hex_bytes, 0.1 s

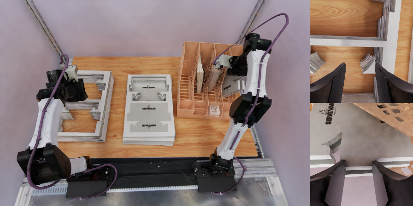R 439 699 586, 2 95 32, 6 -32 95, 40. L -349 741 459, 4 76 65, 100 -9 4, 40. Camera 936, 1 87 49, 100 -2 0

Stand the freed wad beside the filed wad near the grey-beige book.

7FC80F7FF7DB7F57FC32780080080080080080086B
